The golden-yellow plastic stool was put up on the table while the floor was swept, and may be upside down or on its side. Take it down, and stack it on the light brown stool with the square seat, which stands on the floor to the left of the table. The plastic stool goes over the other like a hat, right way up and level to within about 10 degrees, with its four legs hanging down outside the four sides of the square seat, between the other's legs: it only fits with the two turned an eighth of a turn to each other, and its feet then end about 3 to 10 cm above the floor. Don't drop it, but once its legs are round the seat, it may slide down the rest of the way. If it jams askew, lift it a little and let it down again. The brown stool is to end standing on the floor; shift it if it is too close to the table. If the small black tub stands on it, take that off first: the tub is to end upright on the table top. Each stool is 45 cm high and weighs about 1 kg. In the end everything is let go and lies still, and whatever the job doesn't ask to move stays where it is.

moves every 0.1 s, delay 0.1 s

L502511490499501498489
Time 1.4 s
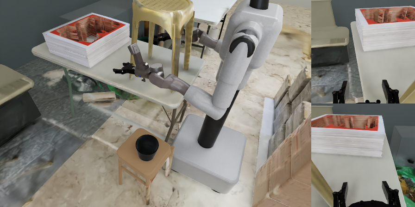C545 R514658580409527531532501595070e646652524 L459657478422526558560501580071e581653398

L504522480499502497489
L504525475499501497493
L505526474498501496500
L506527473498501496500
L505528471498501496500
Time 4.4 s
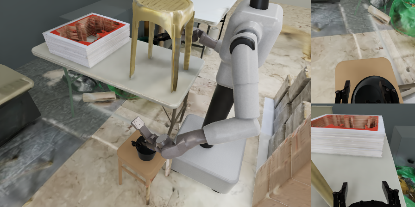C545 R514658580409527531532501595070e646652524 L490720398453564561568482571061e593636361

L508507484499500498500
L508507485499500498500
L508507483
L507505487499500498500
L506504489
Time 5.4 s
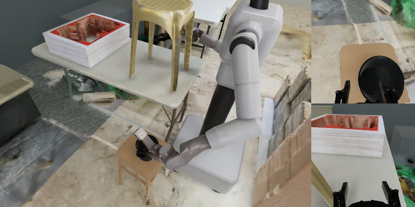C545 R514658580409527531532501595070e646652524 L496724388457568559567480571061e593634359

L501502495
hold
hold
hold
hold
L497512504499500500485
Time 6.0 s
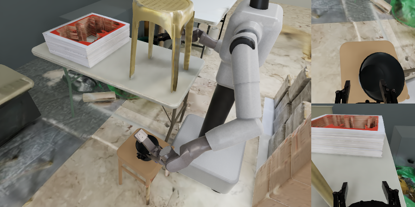C545 R514658580409527531532501595070e646652524 L497725387457568559567480571061e592634359

L494524508499500500485
L493528511500499500490
L494525510
L495520508
L497512504
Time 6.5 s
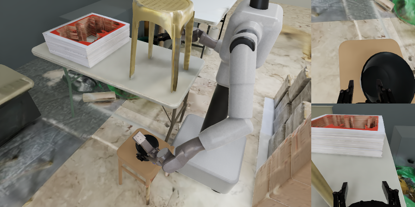C545 R514658580409527531532501595070e646652524 L494736390457569559567481572046e586638364

L497510504
L498510504
L498510505
L498509503
L498508503
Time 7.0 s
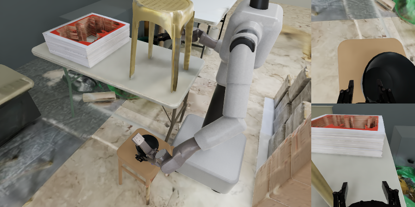C545 R514658580409527531532501595070e646652524 L492740392457569559567481572046e582641367

L499508503
L499508504
L500507503
L500503502
L501501502
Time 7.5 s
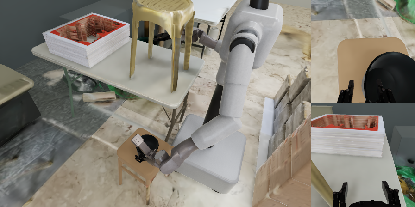C545 R514658580409527531532501595070e646652524 L492743392457569558567481572046e579642369

L501501502
hold
hold
hold
hold
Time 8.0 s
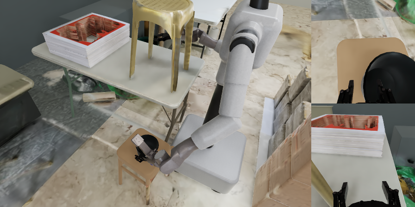C545 R514658580409527531532501595070e646652524 L492743393457569559567481572046e579642370

hold
L500500500500500500460
L500500500500500500460
L500500500500500500467
L500500500500500500486
L500500500500500500493
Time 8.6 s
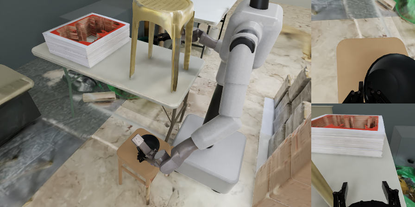C545 R514658580409527531532501595070e646652524 L492744393457569559567481572008e580642369

L500500500500500500493
L500500500500500500493
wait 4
L500489498
L501479497
L499469499501501501493
L497464502
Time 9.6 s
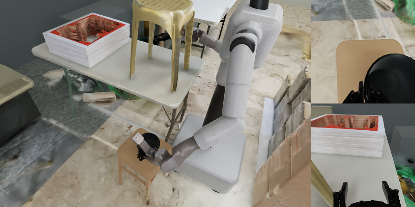C545 R514658580409527531532501595070e646652524 L492737393457568559567480572008e583640366

L485460511
L475458518
L467459526500502501493
L464461529
L461463533
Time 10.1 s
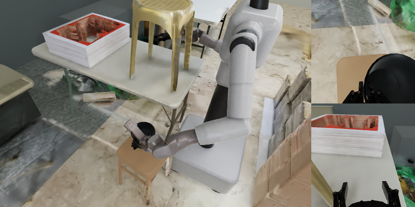C545 R514658580409527531532501595070e646652524 L481719402459569559567479571008e583637363

L460463534
L461464535
L461464535501501502493
L463464536501501503493
L463464535
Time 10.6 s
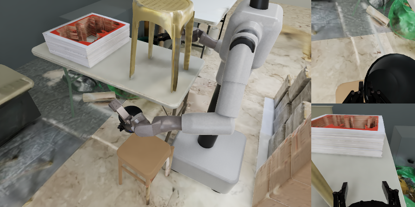C545 R514658580409527531532501595070e646652524 L464703419458568560568479571008e570638368

L464463536
L465461536501500502493
L467461536
L468462538502500502493
L470462540
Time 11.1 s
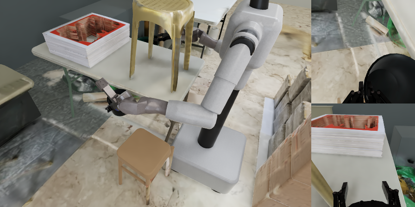C545 R514658580409527531532501595070e646652524 L448686436457567561568480570008e556638377

L471462540502499501493
L474462542
L476463544501500502493
L481470541
L487477537
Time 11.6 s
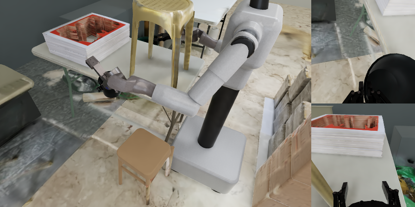C545 R514658580409527531532501595070e646652524 L436670456455565561568480571008e543635389

L490482534
L493488522
L495490523
L495492528
L496489539
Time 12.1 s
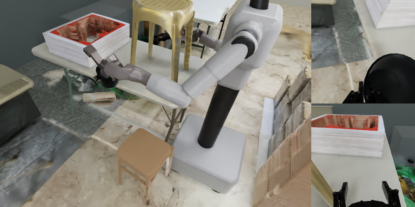C545 R514658580409527531532501595070e646652524 L432664472455565561568480571008e537632401

L497491525
L498494525
L498496529
L501494540500501499493
L500495526
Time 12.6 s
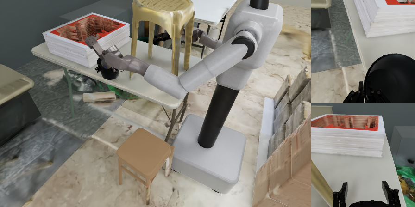C545 R514658580409527531532501595070e646652524 L432662485456566561568480571008e534630411

L501497525499500499493
L502501528
L505500536499501499493
L502499526e495491515
L500505515
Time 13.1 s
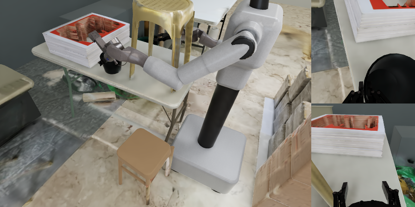C545 R514658580409527531532501595070e646652524 L433662498457568560567480571008e533628420

L499512507
L501516505
L501513504499500499493
L501511503
L500507503
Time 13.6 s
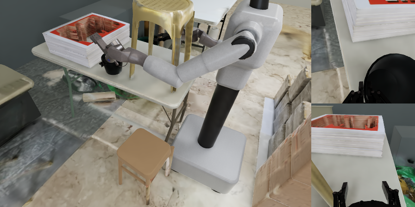C545 R514658580409527531532501595070e646652524 L433668501458569559567480571008e533627423

L500505503
L500506503
L500506503
L500505502
L500502501
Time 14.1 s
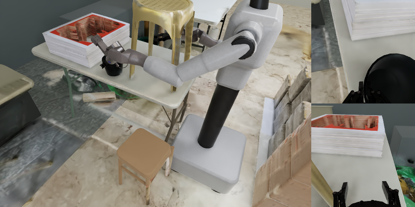C545 R514658580409527531532501595070e646652524 L433671502458569559567480571008e533627424

hold
hold
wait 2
L499499501500500500532
L499499501500500500532
L500500500500500500525
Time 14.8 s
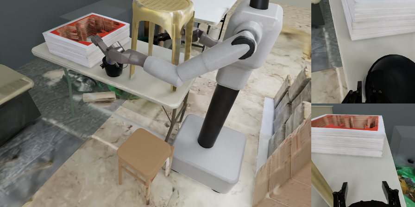C545 R514658580409527531532501595070e646652524 L433671502457569559567480571031e533627424

L500501499500500500507
hold
hold
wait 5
L504483494500500500533
L509466488500499500533
